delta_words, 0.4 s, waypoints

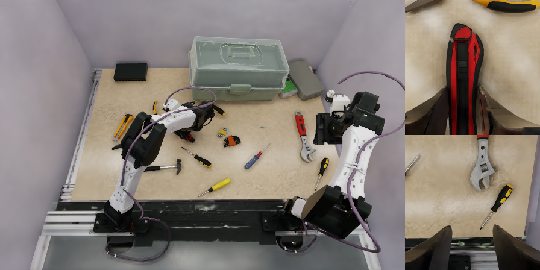R 423 756 400, 1 88 47, 100 -1 0, 48. L -103 953 552, -55 71 43, 60 -2 80, 36. Camera 972, 0 88 48, 100 0 0

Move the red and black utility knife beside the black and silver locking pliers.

R right 0 tipaway 0 open 1 L left 76 up 111 near 47 cw 7 tipright 1 close 36
